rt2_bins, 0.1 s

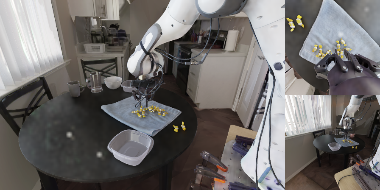R 596 -115 79, -1 -1 -100, 87 49 -1, 36. Camera 139 568 509, 51 -75 -41, -83 -56 0

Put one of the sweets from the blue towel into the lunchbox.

0 128 128 119 128 128 128 152
